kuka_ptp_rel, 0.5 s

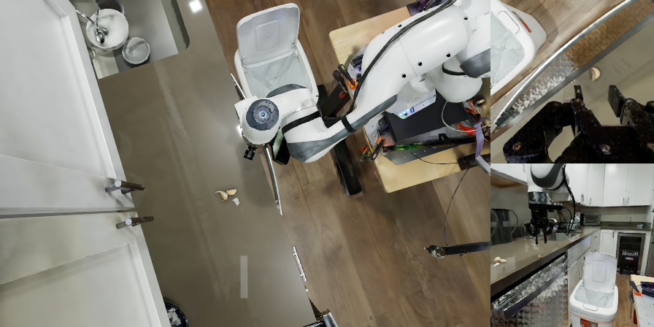R joints 12 8 -7 -117 0 125 43, 578 43 79, 1 -2 -100, 62 79 -1, 38. Camera 668 222 1149, -4 -11 -99, -95 30 0

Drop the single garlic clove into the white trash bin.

PTP_REL {A1 -0.25, A2 -0.03, A3 0.24, A4 -0.07, A5 0.03, A6 0.08, A7 0.21}
